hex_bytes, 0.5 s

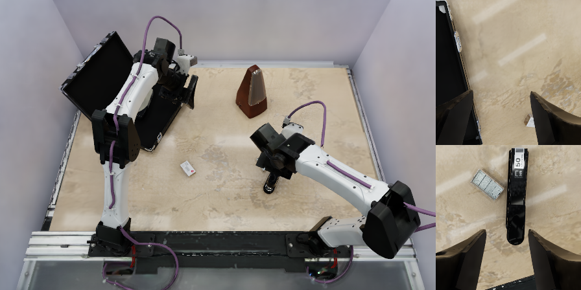R 177 844 380, 17 87 46, 91 3 -41, 54. L -124 832 627, 40 88 25, 84 -24 -48, 72. Camera 955, 0 88 48, 100 0 0

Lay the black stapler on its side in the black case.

7F98027FB80B80E7FF5D78008008008008008002CA
